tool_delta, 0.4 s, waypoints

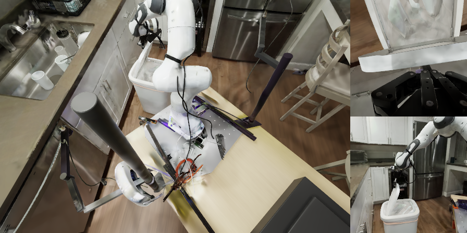R -252 879 1126, -19 98 11, -48 1 -88, 0. Camera 765, 0 87 49, 100 0 0

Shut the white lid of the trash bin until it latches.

R606489532499502500501
